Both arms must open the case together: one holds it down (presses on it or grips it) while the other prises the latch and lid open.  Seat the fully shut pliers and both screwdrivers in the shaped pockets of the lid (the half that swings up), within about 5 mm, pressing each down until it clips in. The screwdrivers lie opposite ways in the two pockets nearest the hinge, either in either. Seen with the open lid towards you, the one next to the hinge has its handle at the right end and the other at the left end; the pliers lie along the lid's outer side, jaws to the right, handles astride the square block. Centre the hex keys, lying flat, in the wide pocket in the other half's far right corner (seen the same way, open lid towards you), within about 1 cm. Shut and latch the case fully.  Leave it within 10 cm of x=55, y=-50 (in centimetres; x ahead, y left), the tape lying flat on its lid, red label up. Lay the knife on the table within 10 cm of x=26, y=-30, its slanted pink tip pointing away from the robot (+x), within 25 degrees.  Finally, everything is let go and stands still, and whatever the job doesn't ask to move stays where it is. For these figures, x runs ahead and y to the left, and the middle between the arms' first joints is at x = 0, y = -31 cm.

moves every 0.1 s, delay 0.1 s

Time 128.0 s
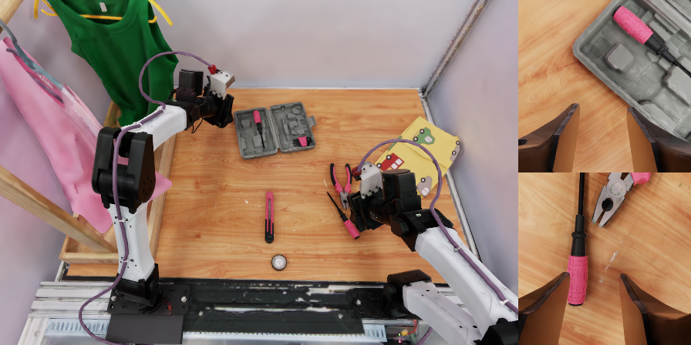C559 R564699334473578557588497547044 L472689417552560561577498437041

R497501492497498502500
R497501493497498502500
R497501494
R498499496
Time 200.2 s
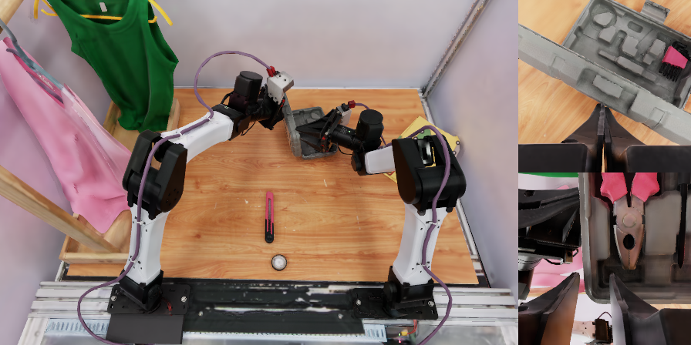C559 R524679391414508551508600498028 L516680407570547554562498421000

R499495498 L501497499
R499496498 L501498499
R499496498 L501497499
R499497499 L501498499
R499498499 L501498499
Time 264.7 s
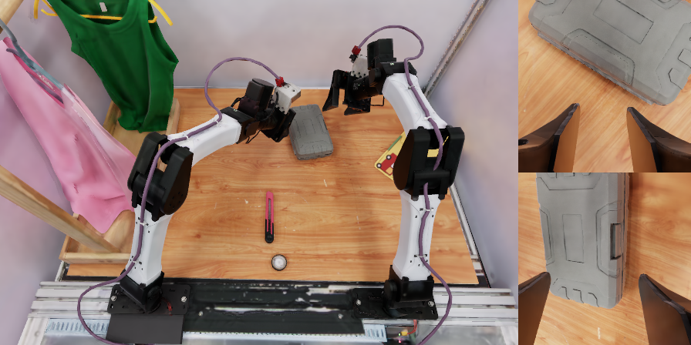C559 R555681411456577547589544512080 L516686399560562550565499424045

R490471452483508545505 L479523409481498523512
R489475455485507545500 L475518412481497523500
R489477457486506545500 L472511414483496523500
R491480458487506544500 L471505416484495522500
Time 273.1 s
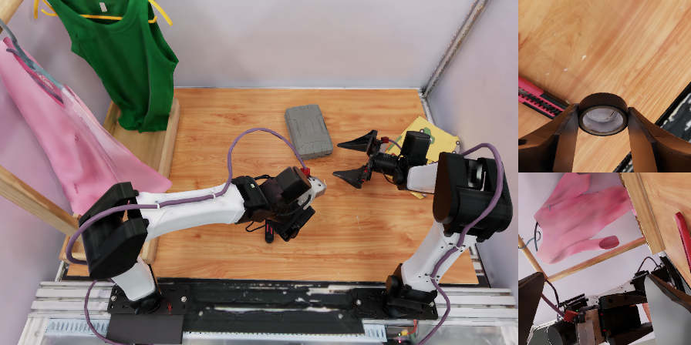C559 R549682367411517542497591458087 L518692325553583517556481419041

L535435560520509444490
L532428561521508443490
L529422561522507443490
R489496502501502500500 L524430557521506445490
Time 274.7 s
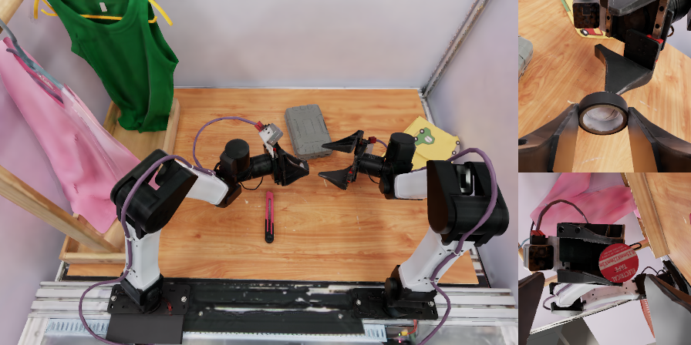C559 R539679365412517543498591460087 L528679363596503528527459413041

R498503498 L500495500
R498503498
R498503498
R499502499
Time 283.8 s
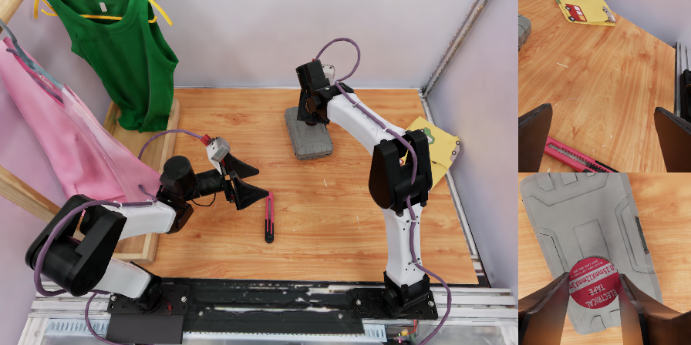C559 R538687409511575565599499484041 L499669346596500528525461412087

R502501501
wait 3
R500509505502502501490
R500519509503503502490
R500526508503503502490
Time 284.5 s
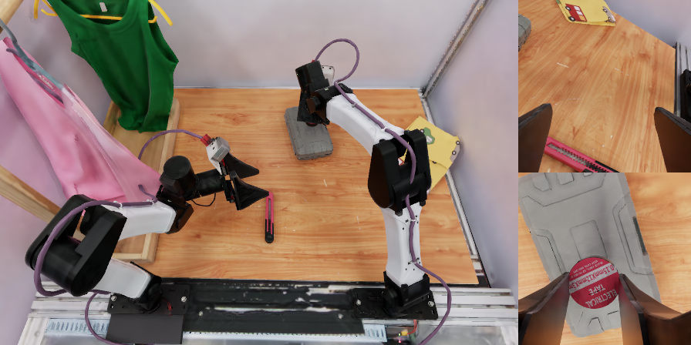C559 R539688410512575565599498484041 L499669346596500528525461412087

R500532505
R501531500499502501490
R502527499499502500490
R501518500500502501525
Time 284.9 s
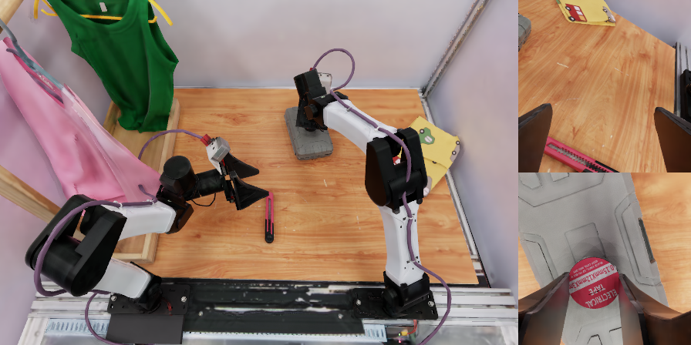C559 R539696410513575565599497483041 L499669346596500528525461412087

R501512499501502501525
R501508499501502501524
R501506500
R501506499
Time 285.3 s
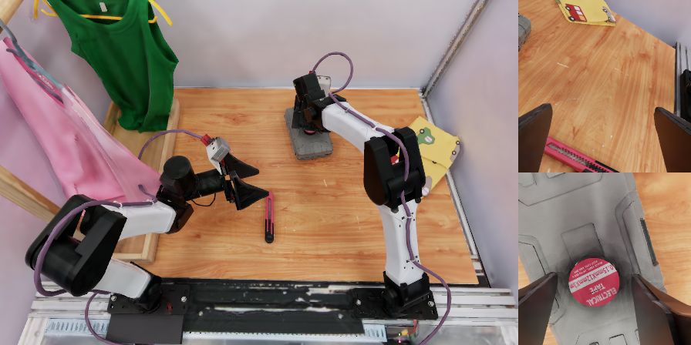C559 R539698410514575565598497483065 L499669346596500528525461412087

R501506499
R500506499
R500503499
R500502499
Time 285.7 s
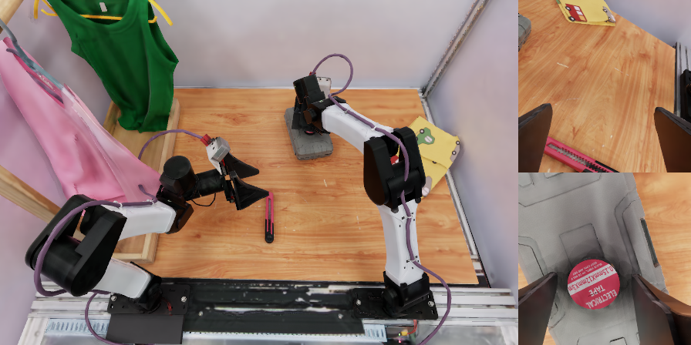C559 R539699410514575565598497482065 L499669346596500528525461412087

R503492493497500500500
R504483487493500498500
R504465487495500499500
R503447489497500500500
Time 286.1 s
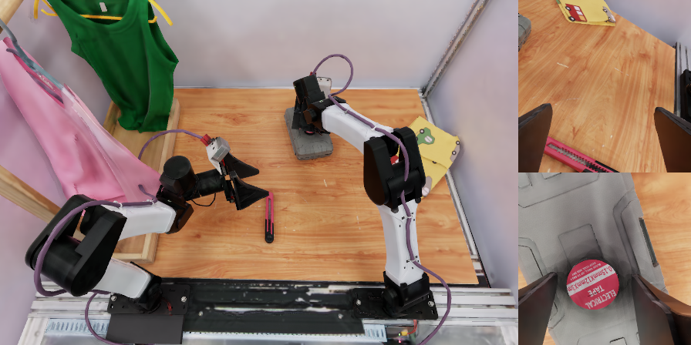C559 R540699410515575564598496481065 L499669346596500528525461412087

R505436482
R508428472503500502500
R511432463504499502500
R512441461504499502500
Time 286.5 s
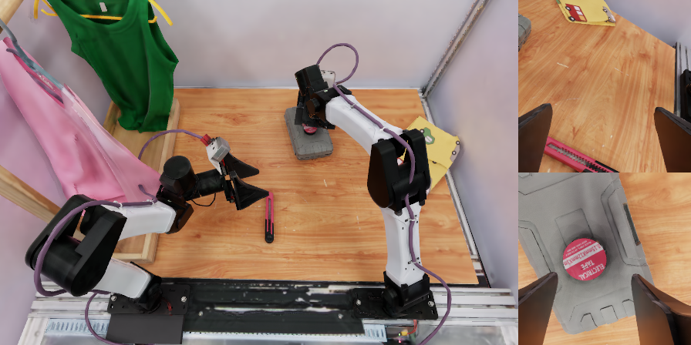C559 R541688405516577562598495481065 L499669346596500528525461412087

R511456466
R509471472
R505482479
R506479475
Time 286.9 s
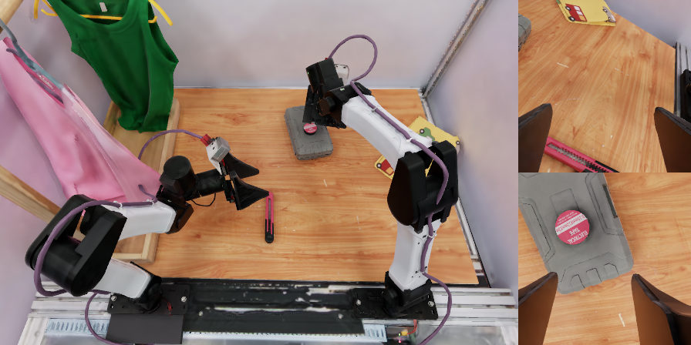C559 R544677397515575564598498480065 L499669346596500528525461412087

R507471470502499501500
R505469474
R502469482504499501500
R498475491503499501500
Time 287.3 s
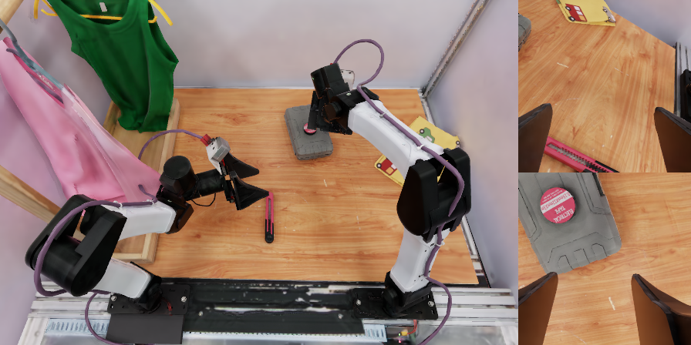C559 R547675391515576563598497480065 L499669346596500528525461412087

R497485493
R496487494
R496487494
R496486496
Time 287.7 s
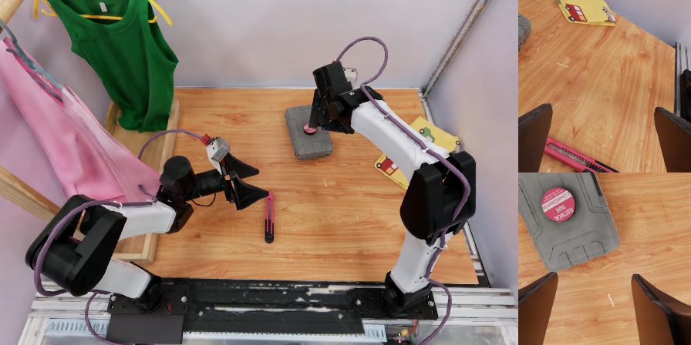C559 R547674390515576563598497480065 L499669346596500528525461412087

R498485498503499501500
R499485501503499501500
R500488502503500501500
R500494502
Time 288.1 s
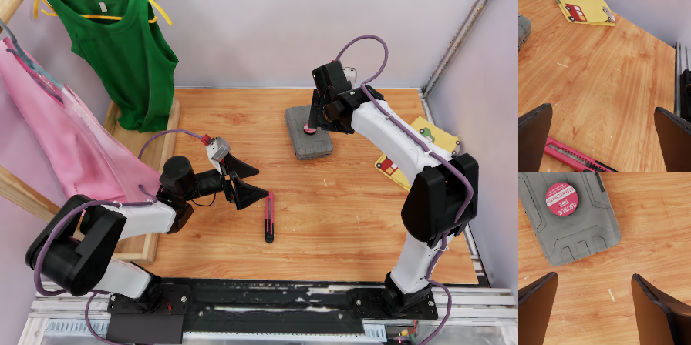C559 R546670389514575565598498481065 L499669346596500528525461412087

hold
R501504500
R501505500
R501505500
R501504500
R501504500
R501504500
R500504500
R500504500
R500504500
R500504500
R500504500
R500504500
R500503500
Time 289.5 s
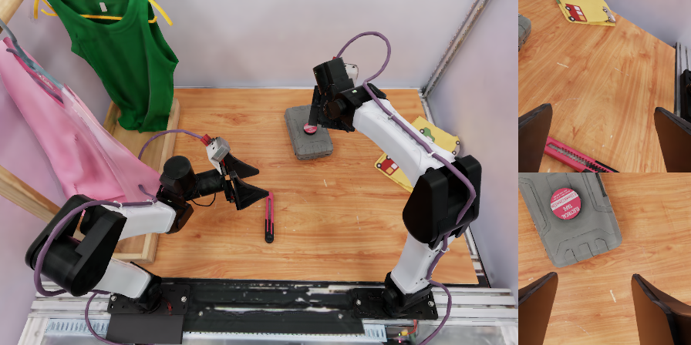C559 R546669389514575565598498481065 L499669346596500528525461412087

R500502501
R500502501
R500502501
L511500503500498500500
L521500507500495500500
L531500507500496500500
L536494505501497499500
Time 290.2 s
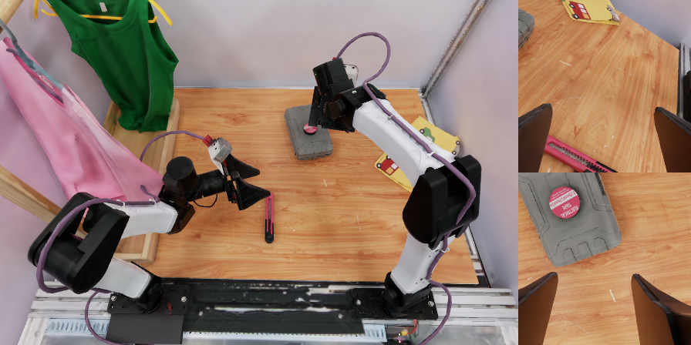C559 R546670389514575565598498481065 L501671346595502530528459413087

L533488507503498498500
L526486507504498498500
L522487505504499498500
L520488503503500498500
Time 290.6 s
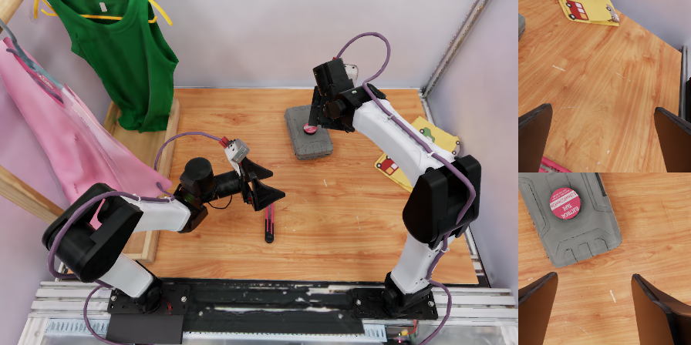C559 R546670389514575565598498481065 L509672346595503531529458414087

L519488501503502498500
L518488500503502498500
L517489499503502498500
L517489498503503498500
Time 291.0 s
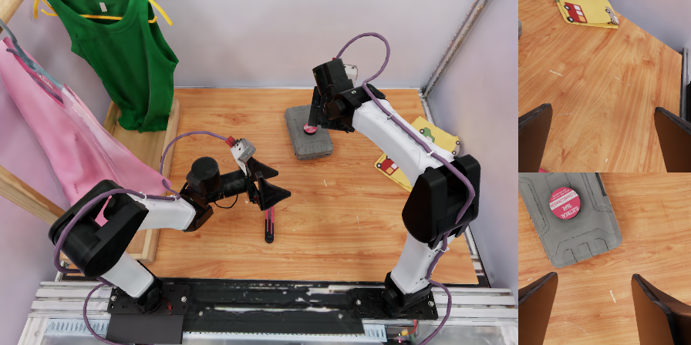C559 R546670389514575565598498481065 L513672346595503530529459414087

L518489498503503498500
L516488499503503498500
L513487499503502498500
L510488500503502498500
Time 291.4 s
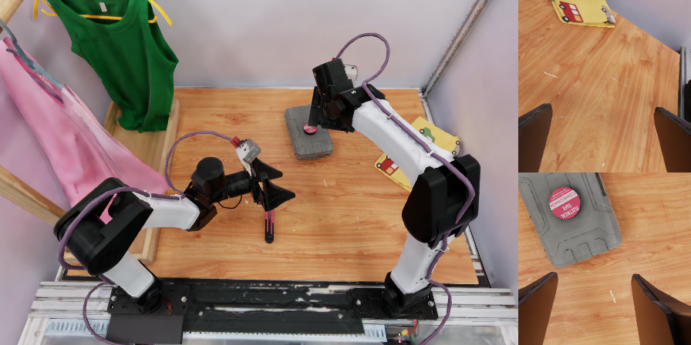C559 R546670389514575565598498481065 L515672346596503529527459413087

L508489500503501498500
L509489500503501498500
L508489500503501498500
L508490500503501498500
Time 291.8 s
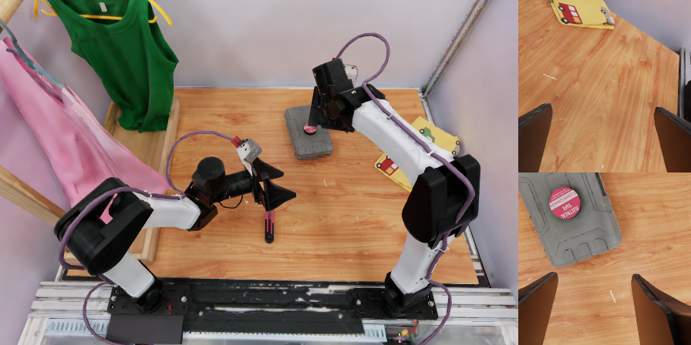C559 R546670389514575565598498481065 L516671346596503529527459413087

L504494500
L502498500
hold
hold
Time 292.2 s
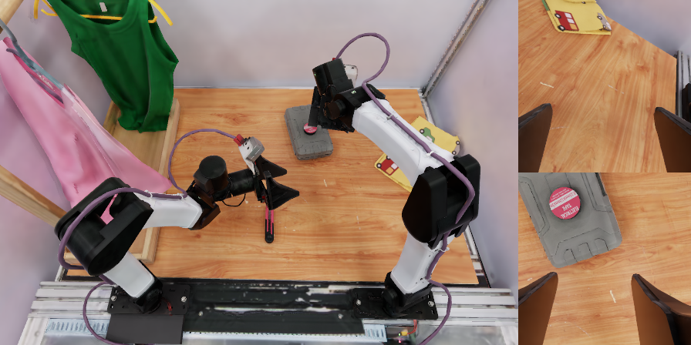C559 R546670389514575565598498481065 L517669346596501528526460412087

hold
hold
hold
hold
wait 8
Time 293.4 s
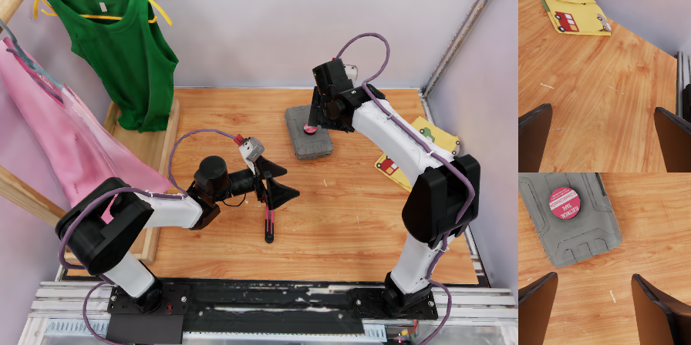C559 R546670389514575565598498481065 L518669346596501528526461412087

hold
hold
hold
hold
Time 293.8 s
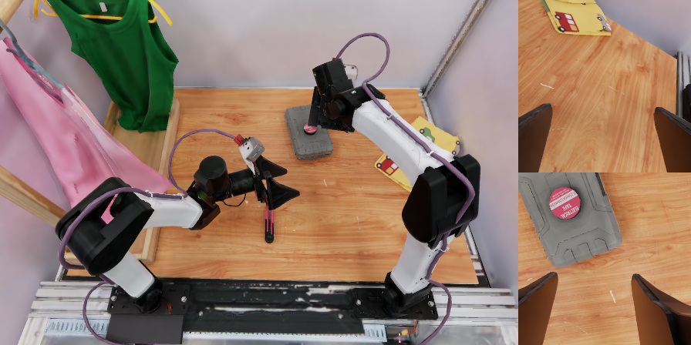C559 R546670389514575565598498481065 L518669346596500528526461412087

done
